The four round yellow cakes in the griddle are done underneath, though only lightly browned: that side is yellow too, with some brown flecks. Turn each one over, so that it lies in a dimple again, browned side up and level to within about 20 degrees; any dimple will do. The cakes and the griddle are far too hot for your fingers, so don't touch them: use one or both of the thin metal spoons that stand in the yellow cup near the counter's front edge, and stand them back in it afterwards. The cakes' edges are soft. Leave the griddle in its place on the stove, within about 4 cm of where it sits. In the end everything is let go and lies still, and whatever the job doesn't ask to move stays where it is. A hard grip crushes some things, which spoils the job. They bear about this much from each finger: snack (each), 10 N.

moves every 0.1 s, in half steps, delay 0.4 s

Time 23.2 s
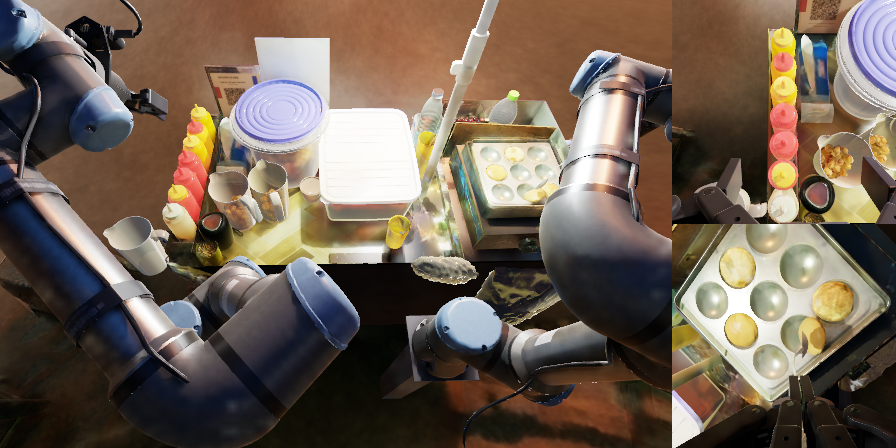C558 R641653390482597517569525433002 L399626391499587549600500503087

R493544505
R492538510
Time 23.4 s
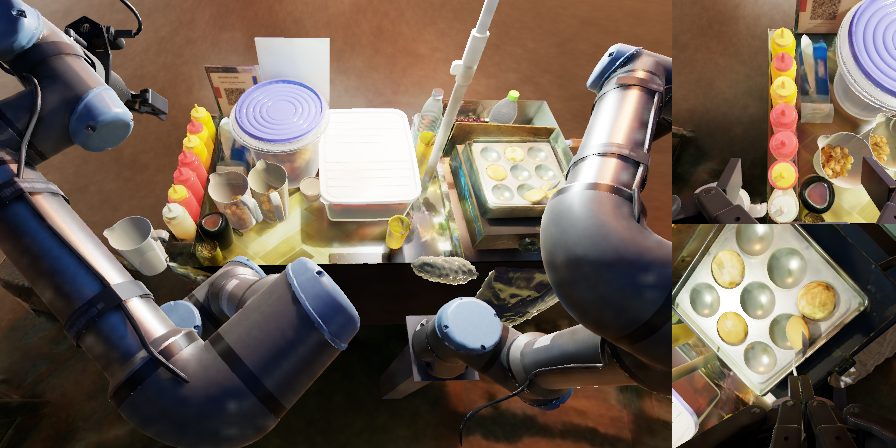C558 R646651386482597518569525433002 L399626391499587549600500503087

R485522517
R480510522
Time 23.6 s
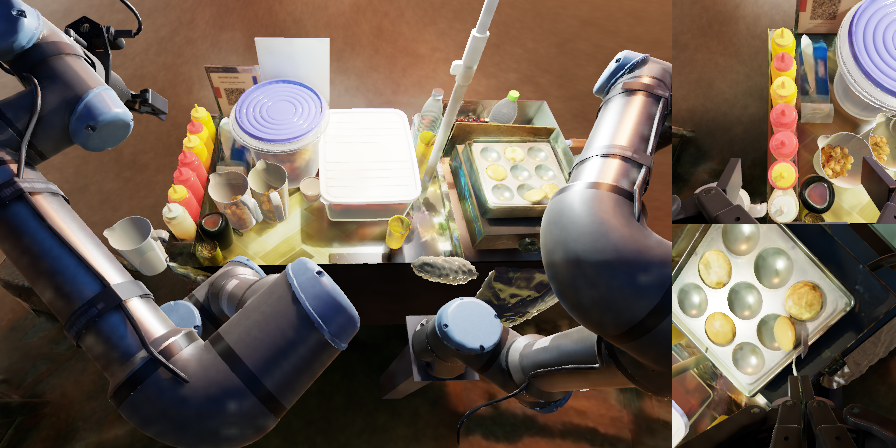C558 R648654384482597518569525433002 L399626391499587549600500503087

R474494525
R476484523
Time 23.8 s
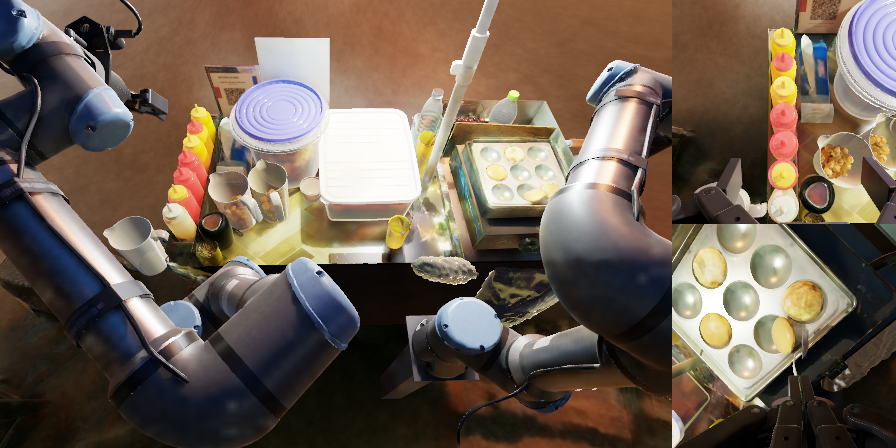C558 R648657384482597518569525433002 L399626391499587549600500503087

R474480525
R473482527
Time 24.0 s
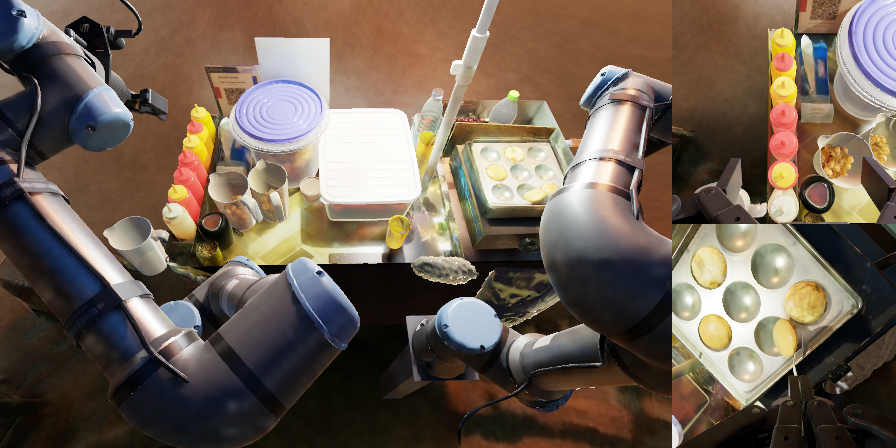C558 R646659386482597518569525433002 L399626391499587549600500503087

R465486533
R462486537
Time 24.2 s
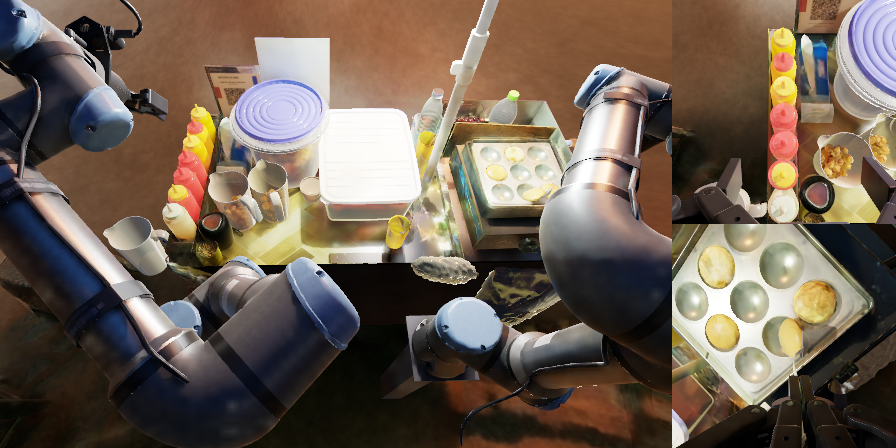C558 R644659388481597518569526433002 L399626391499587549600500503087

R462476536
R467466532
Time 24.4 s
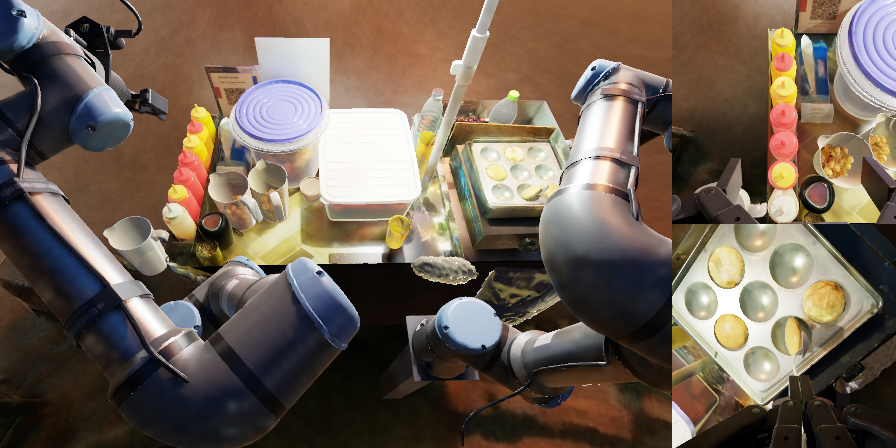C558 R642657390481597518569526433002 L399626391499587549600500503087

R469474530
R468490534
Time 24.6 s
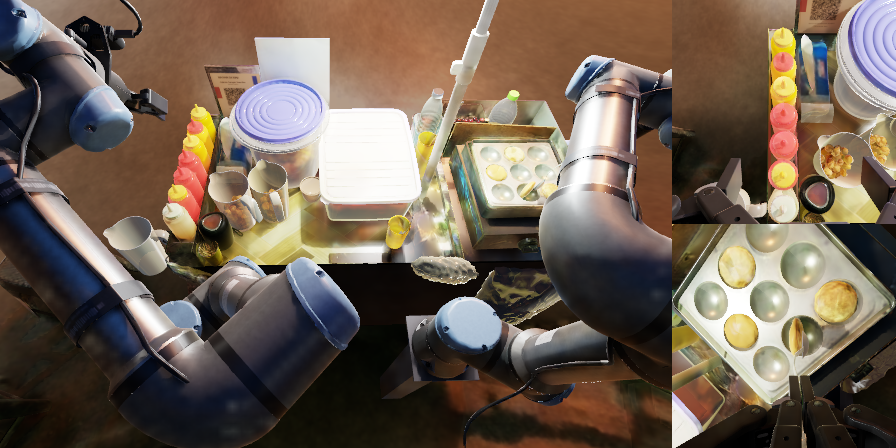C558 R639656393481597518569526433002 L399626391499587549600500503087

R478502522
R490504512
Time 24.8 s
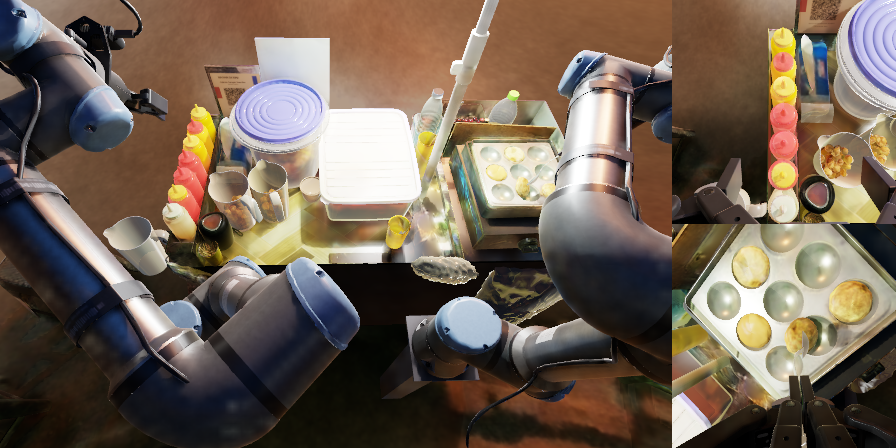C558 R635654396481597518569526433002 L399626391499587549600500503087

hold
hold
